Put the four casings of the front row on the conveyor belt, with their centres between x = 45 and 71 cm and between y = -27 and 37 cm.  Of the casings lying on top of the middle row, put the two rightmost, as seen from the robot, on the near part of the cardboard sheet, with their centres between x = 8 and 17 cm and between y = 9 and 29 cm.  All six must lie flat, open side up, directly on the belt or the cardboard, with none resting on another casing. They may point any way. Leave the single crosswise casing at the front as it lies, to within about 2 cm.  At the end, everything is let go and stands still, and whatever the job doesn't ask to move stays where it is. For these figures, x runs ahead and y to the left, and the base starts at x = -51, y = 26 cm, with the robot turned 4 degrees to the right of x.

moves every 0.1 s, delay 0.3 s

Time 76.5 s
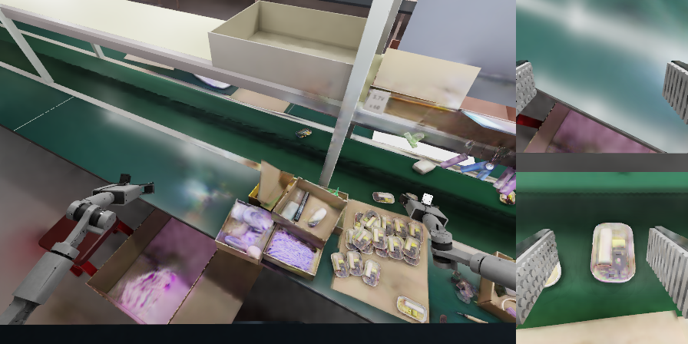C551 R651702384536557574590500456059e649612272 L390684388499567574600502499081e387631253 E500550

R496495495
hold
hold
hold
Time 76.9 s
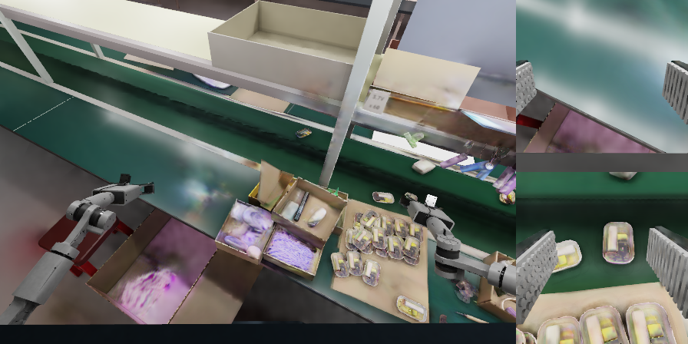C551 R643691376535558574590501456059e656609266 L390684388499567574600502499081e387631253 E500550

R497505492499499499500e499501497
R486517472497498498500e495506489
R470530447496497496500e488512478
R453536425496495496500e483516469
R439533413497493498500e480517462
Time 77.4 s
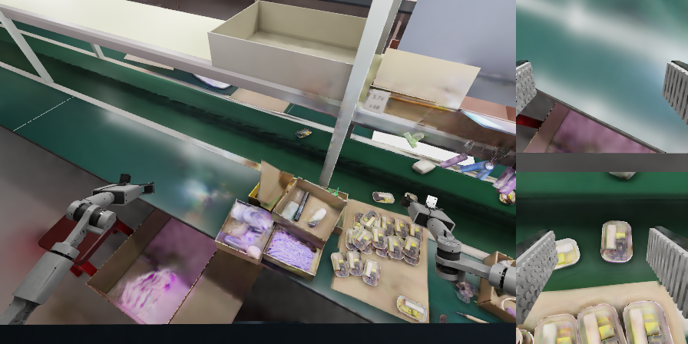C551 R642692373535558574590499457059e655609264 L390684388499567574600502499081e387631253 E500550

R430522411498491500500e478515459
R425510416500491503500e477513460
R429499427502492505500e478510465
R442493444503494505500e482507472
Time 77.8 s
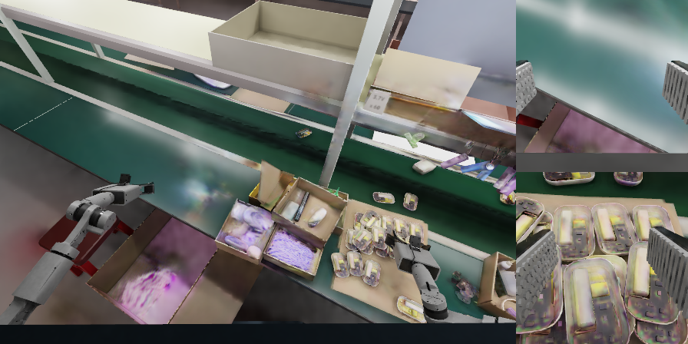C551 R622705342532559574594493465059e649615252 L390684388499567574600502499081e387631253 E500550

R465493466502497504500e488504483
R486497487e496501493
R497499498
hold
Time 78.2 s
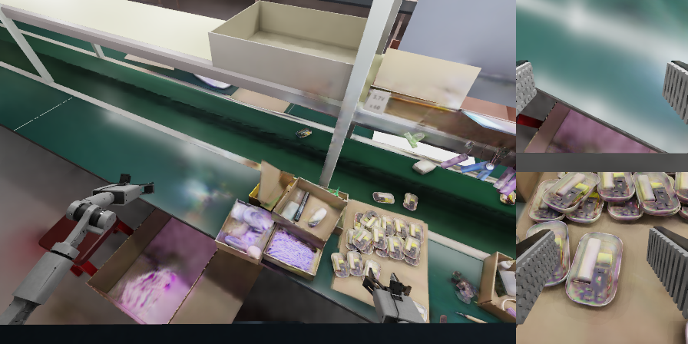C551 R596704314520559579597500475059e641619239 L390684388499567574600502499081e387631253 E500550

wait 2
R500503500
R500505501
R500505501
R500505500
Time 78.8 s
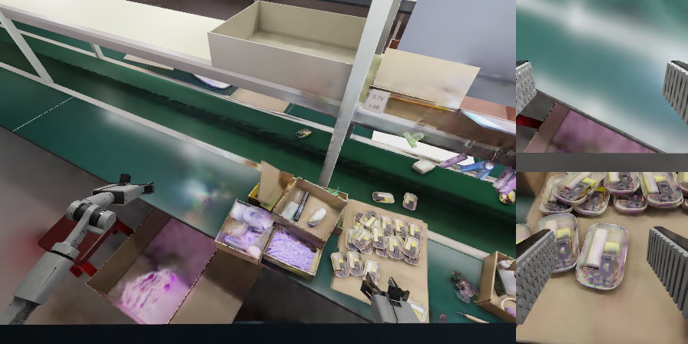C551 R594704312519558579597501476059e640619237 L390684388499567574600502499081e387631253 E500550

R500505500
R499504500
R499502500
R500503500
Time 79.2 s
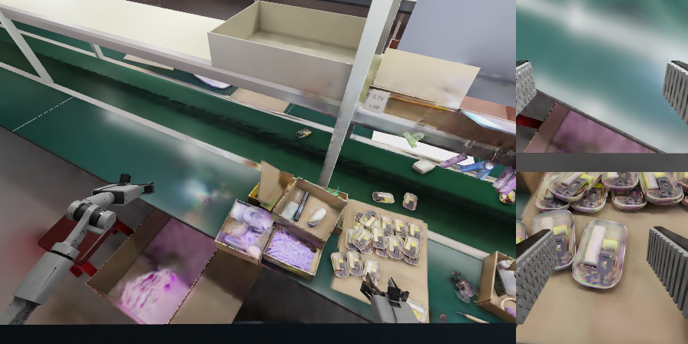C551 R594706312520558579597500476059e639620238 L390684388499567574600502499081e387631253 E500550

R500504500
R500504500
R500504500
R500504500
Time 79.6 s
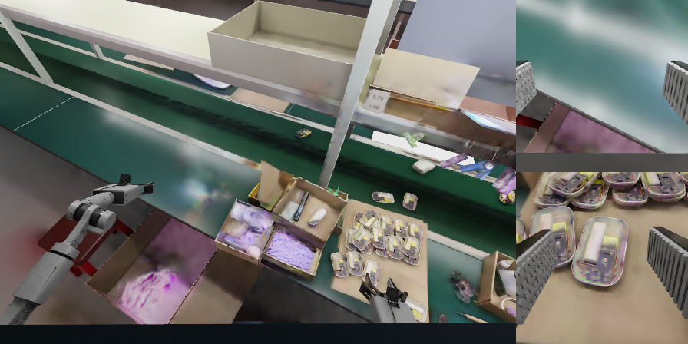C551 R594707312520558579597500476059e639620238 L390684388499567574600502499081e387631253 E500550

R500504501
R499504501
R500503500
hold
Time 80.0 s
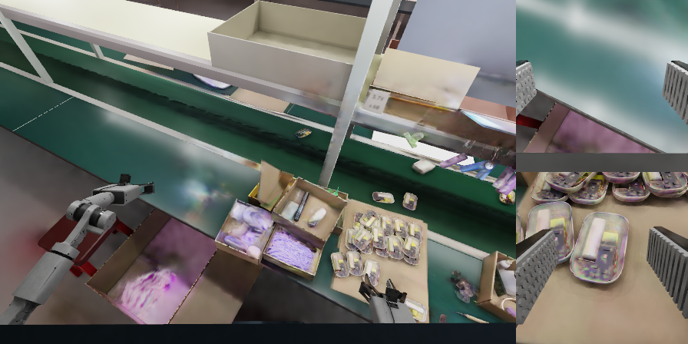C551 R594709312520558579597500476059e638620238 L390684388499567574600502499081e387631253 E500550

hold
hold
hold
R499506499
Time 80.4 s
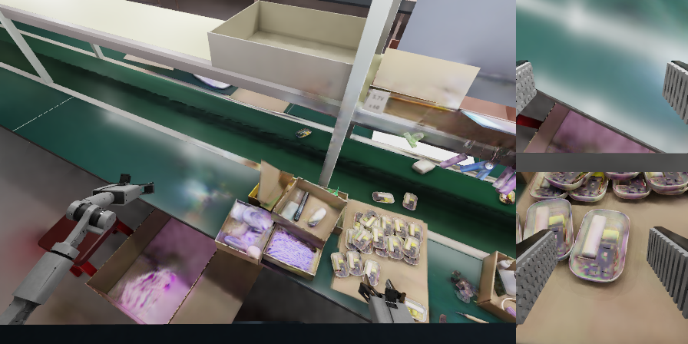C551 R594710312520558579597500476059e637621238 L390684388499567574600502499081e387631253 E500550

R497511498
R497513497
R497512497
R499512499
R500513501
R500512501
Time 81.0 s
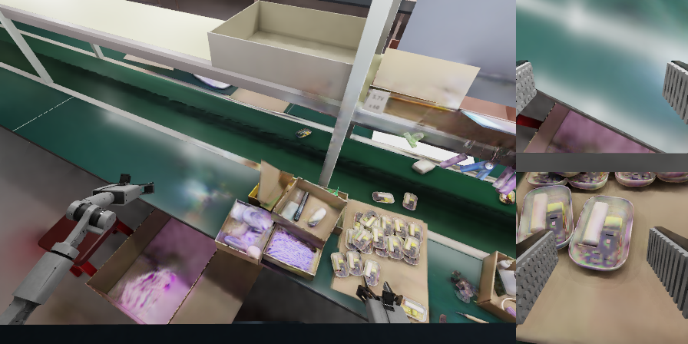C551 R593715311520558579597501476059e634622238 L390684388499567574600502499081e387631253 E500550

R500508504
R502504508
R503501511
R504500513
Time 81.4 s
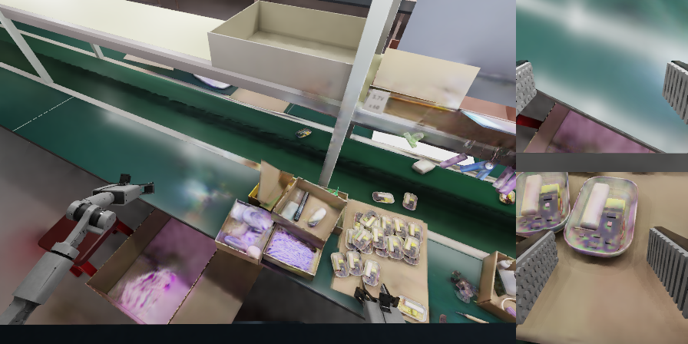C551 R593720311519558579597500476059e632624239 L390684388499567574600502499081e387631253 E500550

R503500508499500499478
R501500503499500499478
R500500500500500500483
R500500499500500500488
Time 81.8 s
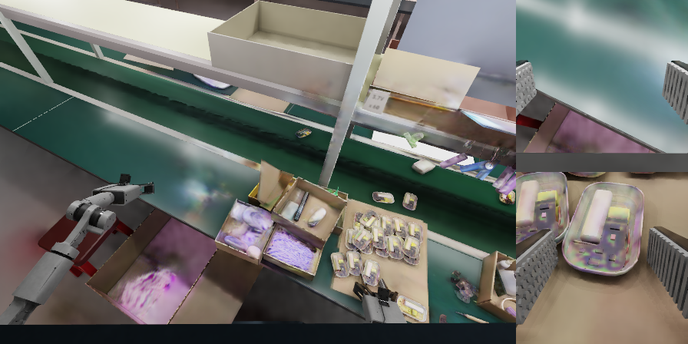C551 R594720316520558579597500475057e632624242 L390684388499567574600502499081e387631253 E500550

R500500500500500500488
R500500500500500500488
R500493500
R500487500
R502479502
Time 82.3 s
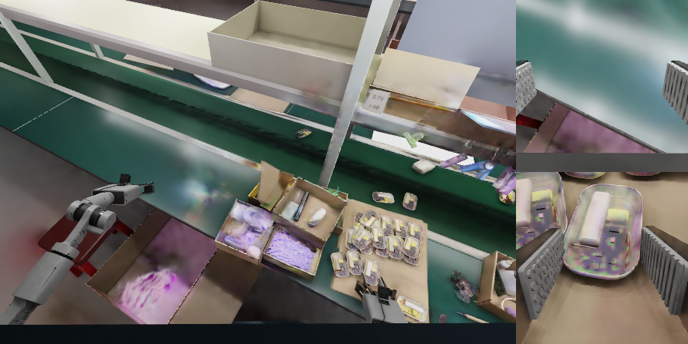C551 R595720316520559578597500475050e632624242 L390684388499567574600502499081e387631253 E500550

R505475503
R515468513
R524464521
R528462524
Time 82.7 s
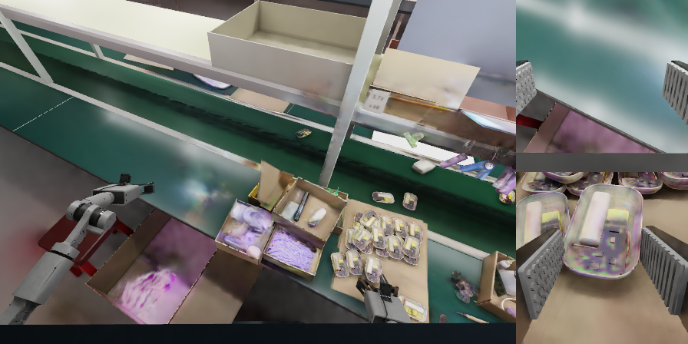C551 R595714317520559579597500476050e636622242 L390684388499567574600502499081e387631253 E500550

R528461523
R528461524
R528462524
R516477514
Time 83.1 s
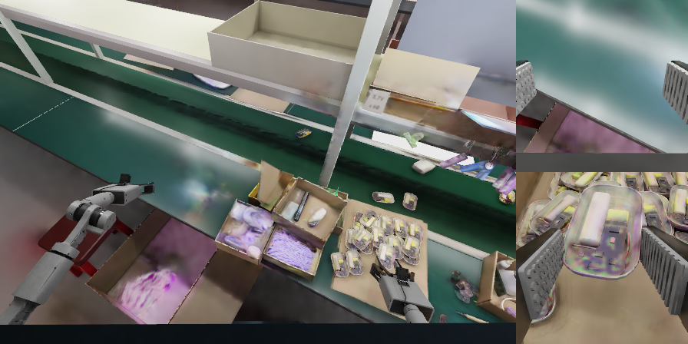C551 R604699325520559578597500476050e649615245 L390684388499567574600502499081e387631253 E500550

R505493504
hold
hold
hold
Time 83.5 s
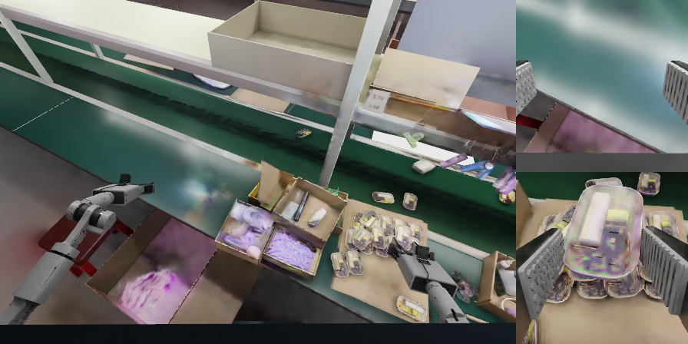C551 R613687333521558579597500475050e659607250 L390684388499567574600502499081e387631253 E500550

R500500503501500500490e499501501
R501501509503500501490e499501503
R502502518505498502490e500500507
R502502526507497501490e501499511
R505503532509496501490e500500515
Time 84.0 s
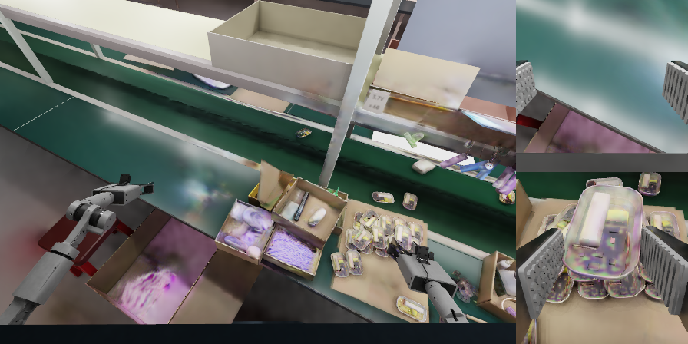C551 R613687333520558579597500475050e659607251 L390684388499567574600502499081e387631253 E500550

R505506537510495502490e500499517
R509509540509494502490e500498519
R511512541507492501490e501497521
R517515540505492500490e501496522
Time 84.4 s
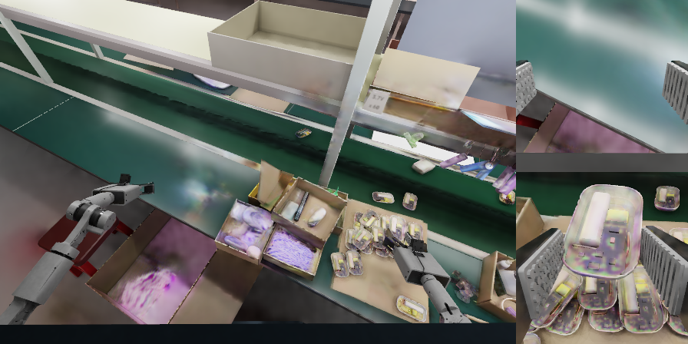C551 R613689344514549586598507481050e659607255 L390684388499567574600502499081e387631253 E500550

R524518539502493500490e500496523
R531521537500495500490e500495523
R539523535498496499490e499495524
R547524532495498497490e499494523
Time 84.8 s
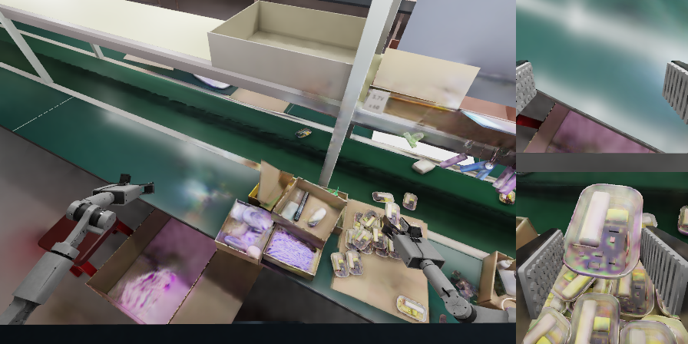C551 R618696360502542591599511492050e659606264 L390684388499567574600502499081e387631253 E500550

R556522528494501496490e499494522
R560519523494503496490e498494520
R563516519493505496490e499494519
R561511515493506497490e499494517
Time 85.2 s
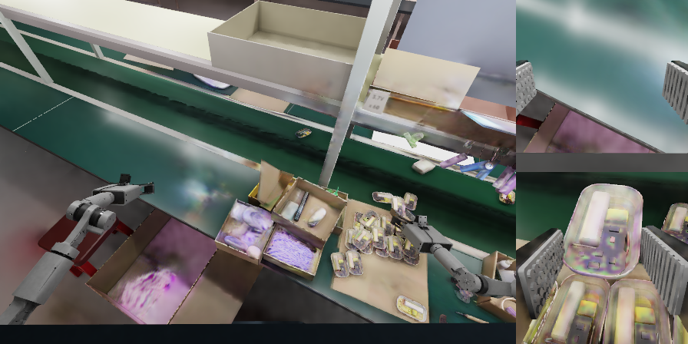C551 R635707374499547588599509496050e658604273 L390684388499567574600502499081e387631253 E500550

R557506511495507497490e499494514
R549504507496506496490e498496511
R536502504497505497490e499497508
R521500502498503499490e500497505
